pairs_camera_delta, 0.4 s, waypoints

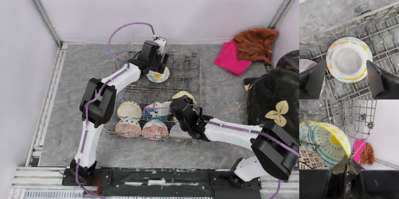R 151 -9 960, -13 -54 83, 5 -84 -54, 4. L 35 -181 1096, 37 -35 86, 89 41 -22, 73. Camera 978, -2 -48 -88

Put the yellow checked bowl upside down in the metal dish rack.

R: position x=+3 y=-2 z=-11 rotation rx=+11.4 ry=+2.5 rz=-1.3 grip=-4 | L: position x=-12 y=-4 z=-95 rotation rx=-6.4 ry=+10.0 rz=-3.5 grip=+1
